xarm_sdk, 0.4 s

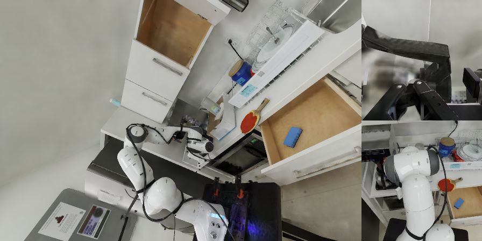R 457 377 161, 23 97 1, -1 -1 100, 54. Camera -15 -772 544, 50 85 -15, 30 -34 -89
arm.set_servo_cartesian([456.6, 376.9, 161.3, 89.2, 0.6, 166.4])
arm.set_gripper_position(522)

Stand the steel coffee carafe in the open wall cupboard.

arm.set_servo_cartesian([455.5, 377.3, 161.8, 90.0, 0.2, 166.7])
arm.set_gripper_position(531)
